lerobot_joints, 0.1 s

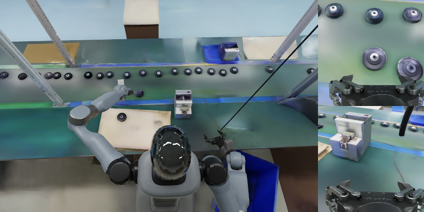R joints -118 70 70 135 26 -28 -29, 303 -335 108, 79 21 -58, 27 -96 1, 103. L joints 143 47 -88 -78 -136 24 -36, 677 293 65, 49 4 -87, 9 -100 0, 103. Camera -126 36 1298, 48 -1 -88, -3 -100 -1
{"right_j1.pos": -117.8, "right_j2.pos": 70.0, "right_j3.pos": 70.0, "right_j4.pos": 135.0, "right_j5.pos": 26.4, "right_j6.pos": -28.0, "right_j7.pos": -29.5, "right_grip.pos": 100, "left_j1.pos": 142.8, "left_j2.pos": 46.7, "left_j3.pos": -88.2, "left_j4.pos": -77.8, "left_j5.pos": -135.6, "left_j6.pos": 24.0, "left_j7.pos": -35.6, "left_grip.pos": 100}

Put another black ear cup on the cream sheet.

{"right_j1.pos": -117.8, "right_j2.pos": 70.0, "right_j3.pos": 70.0, "right_j4.pos": 135.0, "right_j5.pos": 26.4, "right_j6.pos": -28.0, "right_j7.pos": -29.5, "right_grip.pos": 100, "left_j1.pos": 144.7, "left_j2.pos": 50.4, "left_j3.pos": -88.3, "left_j4.pos": -69.9, "left_j5.pos": -134.2, "left_j6.pos": 26.0, "left_j7.pos": -31.7, "left_grip.pos": 100}
